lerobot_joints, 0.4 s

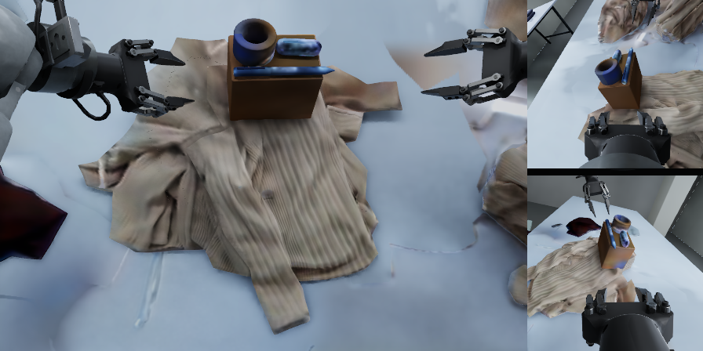R joints 12 47 -57 82 48 -7 -38, 591 45 226, 22 83 -51, 96 -10 26, 59. L joints 122 16 -83 -78 -40 -3 57, 555 410 269, 41 -49 -77, -91 -25 -33, 59. Camera 150 208 855, 40 12 -91, 5 -99 -11
{"right_j1.pos": 12.3, "right_j2.pos": 46.6, "right_j3.pos": -56.6, "right_j4.pos": 82.2, "right_j5.pos": 47.7, "right_j6.pos": -6.5, "right_j7.pos": -38.0, "right_grip.pos": 66, "left_j1.pos": 122.5, "left_j2.pos": 16.2, "left_j3.pos": -82.9, "left_j4.pos": -77.9, "left_j5.pos": -39.7, "left_j6.pos": -2.5, "left_j7.pos": 56.9, "left_grip.pos": 66}

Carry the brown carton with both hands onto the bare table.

{"right_j1.pos": 12.1, "right_j2.pos": 62.1, "right_j3.pos": -57.6, "right_j4.pos": 65.0, "right_j5.pos": 44.8, "right_j6.pos": 1.9, "right_j7.pos": -42.6, "right_grip.pos": 65, "left_j1.pos": 127.5, "left_j2.pos": 25.5, "left_j3.pos": -82.7, "left_j4.pos": -67.1, "left_j5.pos": -40.7, "left_j6.pos": -10.8, "left_j7.pos": 58.6, "left_grip.pos": 65}
